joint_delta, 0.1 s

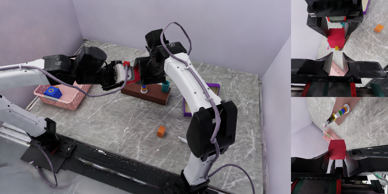R joints 40 95 96 -57 -6 96, 294 6 254, 37 44 -82, -70 -44 -55, 54. L joints -55 69 66 -32 -18 30, 252 62 258, 70 -47 -54, -72 -41 -56, 36. Camera -211 -204 799, 59 21 -78, 33 -95 -1

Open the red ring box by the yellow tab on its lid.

R500500500500500500459 L515518497535512508499
